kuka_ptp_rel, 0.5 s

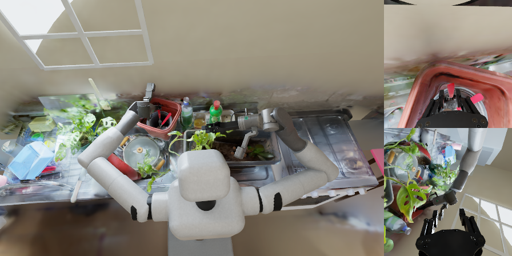R joints 66 70 -37 -123 14 -37 47, 295 -33 439, 11 93 -36, -22 38 90, 46. L joints -93 49 96 -85 -124 38 38, 612 224 182, 62 -12 -78, -13 -99 5, 24. Camera -160 48 1242, 50 -2 -87, -6 -100 -1

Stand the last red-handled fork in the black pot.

R: GRIP(46.4)
L: PTP_REL {A1 -3.75, A2 12.27, A3 -8.51, A4 -5.45, A5 -6.42, A6 13.77, A7 5.68}
L: GRIP(22.9)
